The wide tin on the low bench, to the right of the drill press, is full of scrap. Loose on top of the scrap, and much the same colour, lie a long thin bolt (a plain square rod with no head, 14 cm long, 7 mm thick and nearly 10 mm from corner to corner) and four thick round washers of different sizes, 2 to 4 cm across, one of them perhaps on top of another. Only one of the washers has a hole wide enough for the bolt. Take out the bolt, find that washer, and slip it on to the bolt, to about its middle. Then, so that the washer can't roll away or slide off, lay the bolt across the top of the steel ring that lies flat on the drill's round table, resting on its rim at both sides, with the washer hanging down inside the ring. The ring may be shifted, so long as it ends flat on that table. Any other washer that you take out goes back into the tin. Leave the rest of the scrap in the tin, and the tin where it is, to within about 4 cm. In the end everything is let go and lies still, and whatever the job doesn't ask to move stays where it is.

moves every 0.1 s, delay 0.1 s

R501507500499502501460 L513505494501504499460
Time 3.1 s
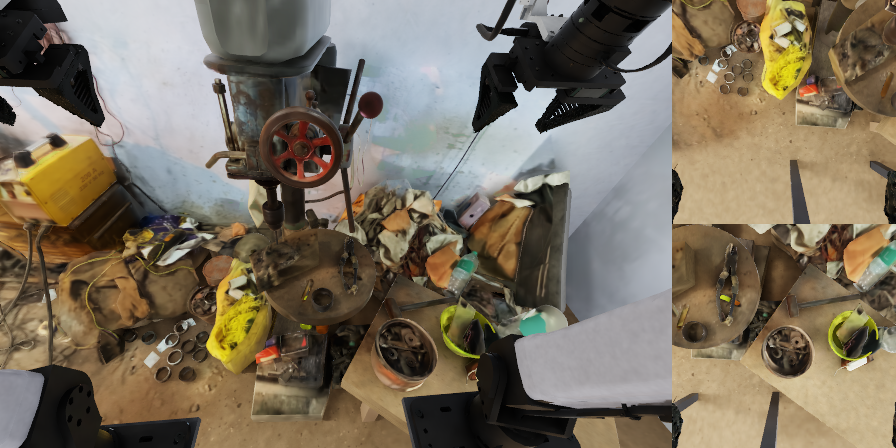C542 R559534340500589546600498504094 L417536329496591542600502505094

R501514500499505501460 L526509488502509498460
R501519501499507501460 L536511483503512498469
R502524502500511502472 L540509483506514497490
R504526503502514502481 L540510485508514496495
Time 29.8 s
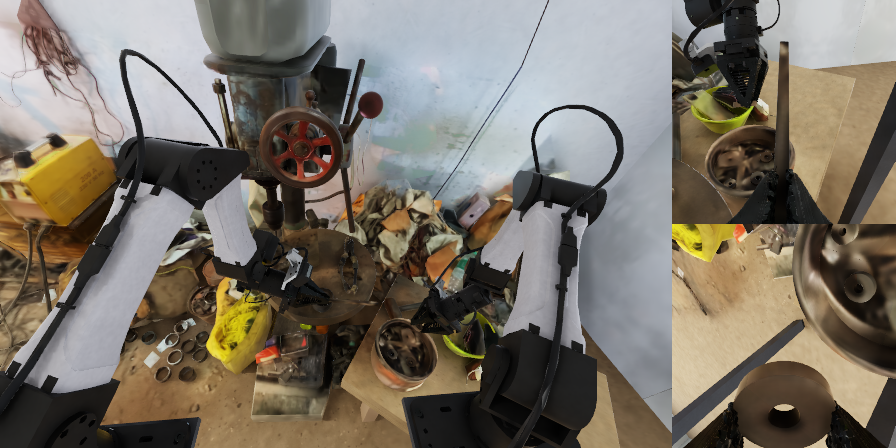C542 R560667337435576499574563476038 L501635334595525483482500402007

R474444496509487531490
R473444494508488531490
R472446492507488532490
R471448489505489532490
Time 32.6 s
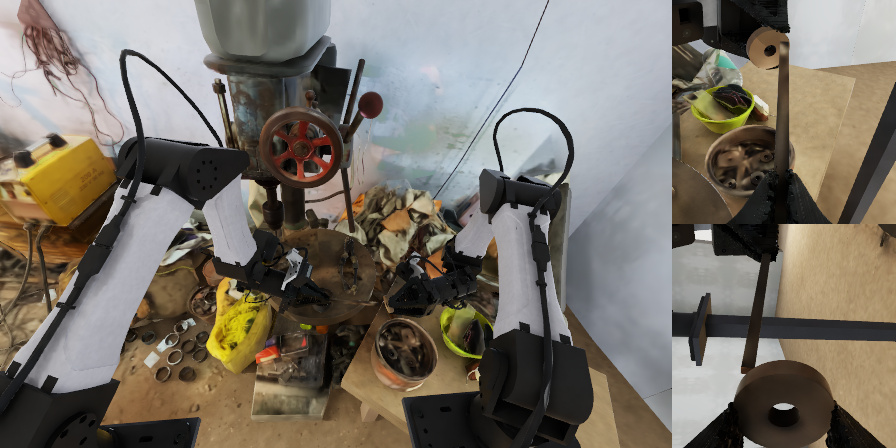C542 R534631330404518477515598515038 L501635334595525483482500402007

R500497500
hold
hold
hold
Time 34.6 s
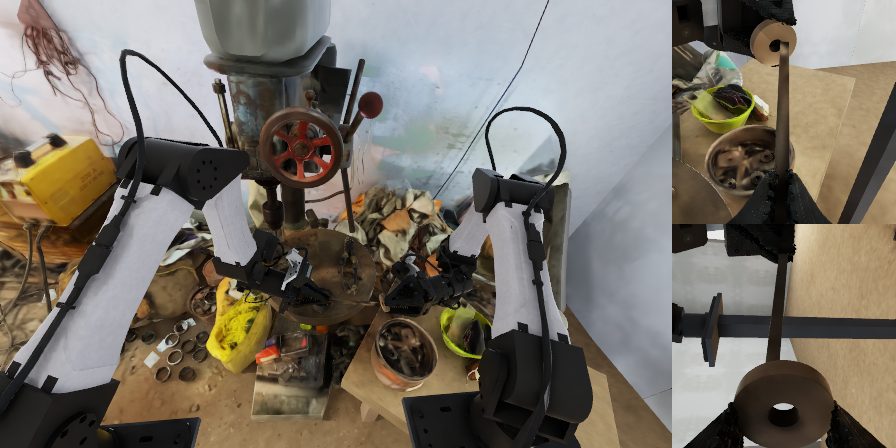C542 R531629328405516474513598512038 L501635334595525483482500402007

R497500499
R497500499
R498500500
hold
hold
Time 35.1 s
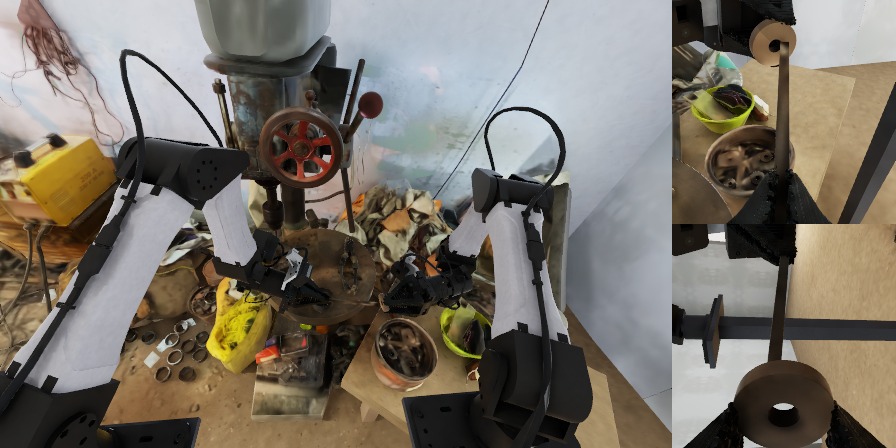C542 R531629328404515475512598512038 L501635334595525483482500402007

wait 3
R496501498499499500490
R493501496498499501490
R492501496
R493501497498498500490
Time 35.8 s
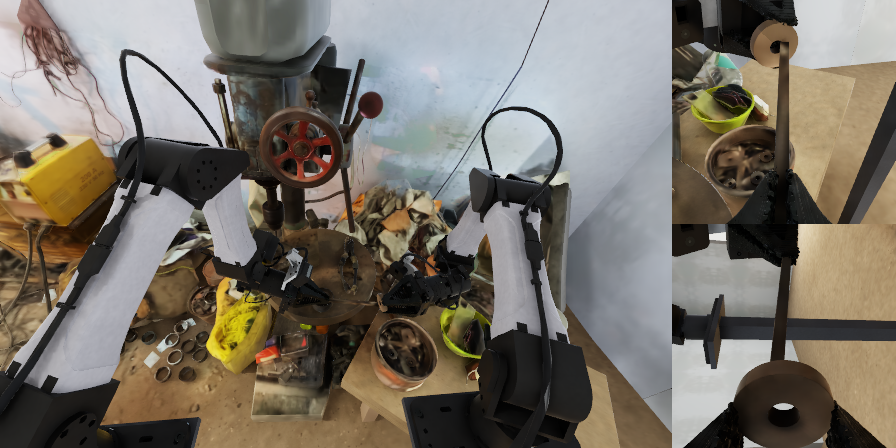C542 R529629328405515474512599512038 L501635334595525483482500402007

R496502497
R497502497
R497501495
R496501494497498500490
R496501492497498500490
R495500491496498501490
R494500490496498501490
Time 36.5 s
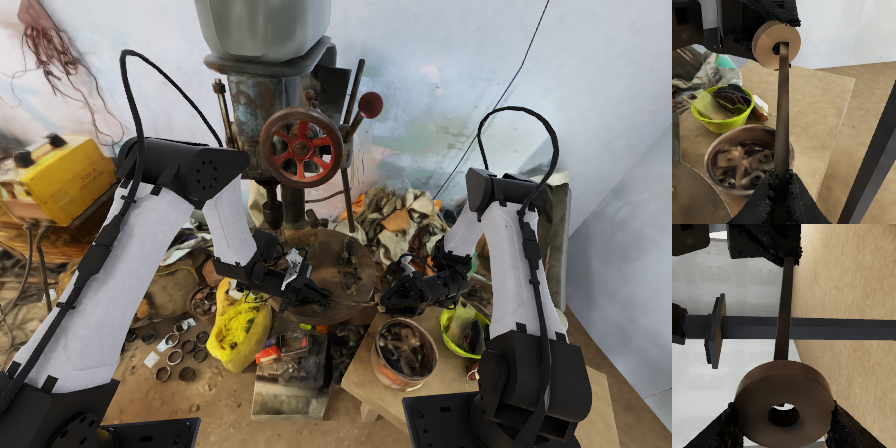C542 R528629328405514473512599511038 L500635334595525483482499402007

R493500490496498501490
R493500492499504500490
R493500494501510499490 L501499502
R493501496503517498490 L501499503
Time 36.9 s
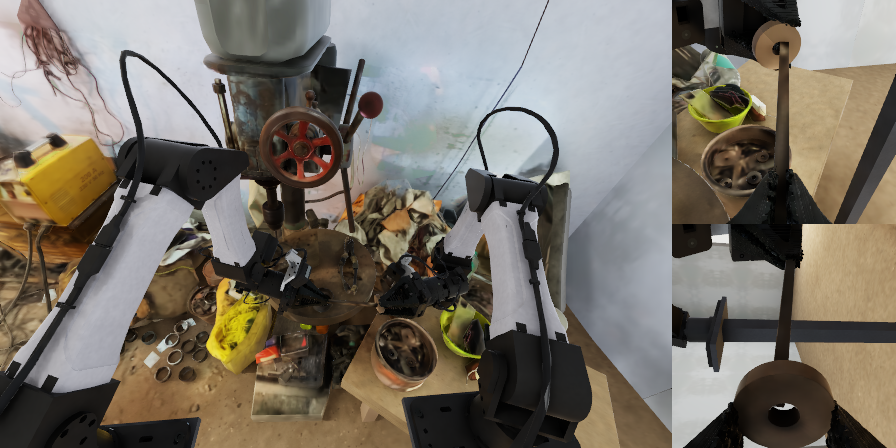C542 R527629327403514478512599511038 L500635333595524482482497402007

R494501499504521497490 L503498506504500500495
R495505505507524496490 L503498506504500500495
R497506508508525495490 L502500508504499501495
R495507509506519496490 L502500508504499502495
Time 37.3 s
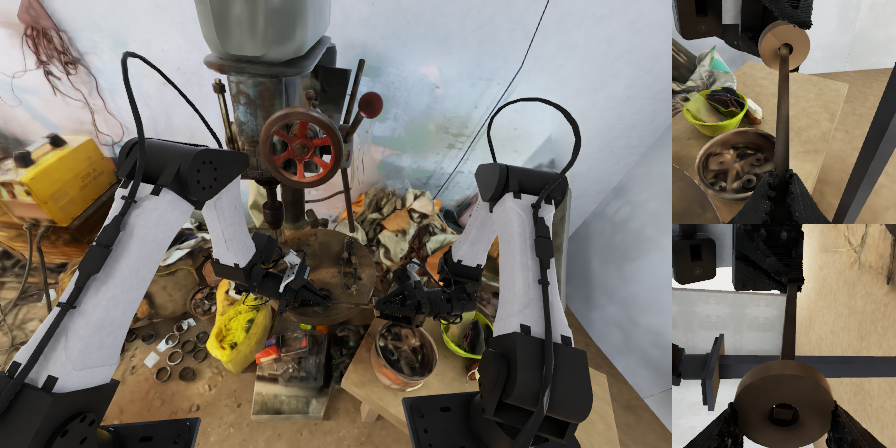C542 R525627325401516502516598511038 L500634332595523481481498402007

R494508510505513496490 L501501508503499502495
R494509511503509497490 L500502508502498502495
R495507509503505498490 L499501506
R497506507502503499490 L500500504
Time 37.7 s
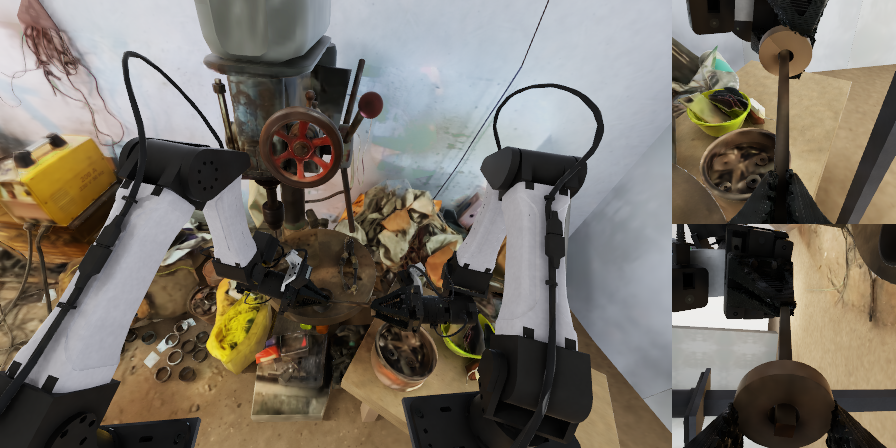C542 R523628327403519514521597512038 L501635333595524482482500402007

R498504505 L500500503
R499502503
R499501501 L500498499
L500498499
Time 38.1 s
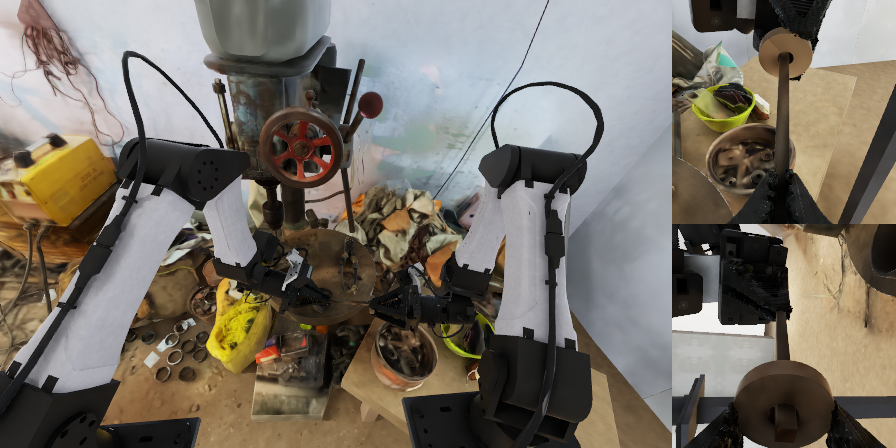C542 R523629328403519515521597513038 L501635334595526483483500402007

L500498499
L500497499
L500498498
L500498498
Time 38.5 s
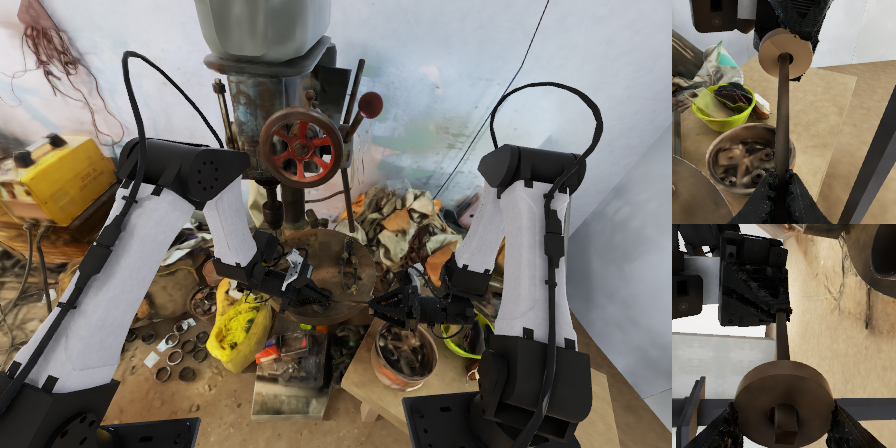C542 R523630328403519516521597512038 L501635334595526483483500402007

L500498498
L501498498
L501498498
L500498498
L500498499
R498500500 L505497498
R496501501 L511496497
R494501501 L514496497
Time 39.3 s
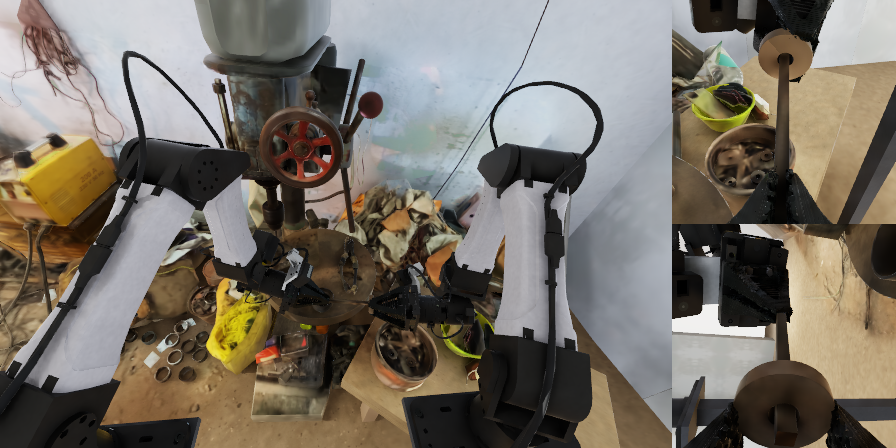C542 R522629328403519516521597513038 L502635335595525483483500402007

R492503501 L516497496
R493504502 L515498498
R494505505 L514499499
R495506506 L514500500
